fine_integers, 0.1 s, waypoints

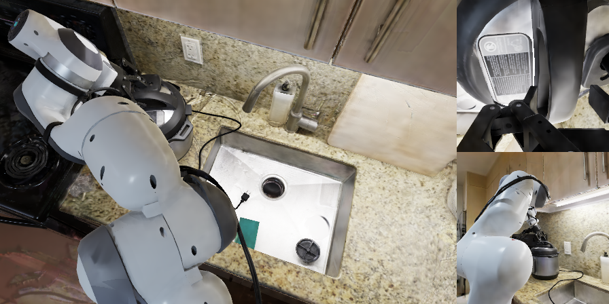R 589 361 424, 30 -36 -88, 94 29 20, 55. Camera 142 -7 1114, 44 11 -89, 26 -97 0
58864,36096,42416,16230,21027,-1467,5528

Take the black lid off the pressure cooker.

58621,35811,42666,16178,21010,-1382,5592
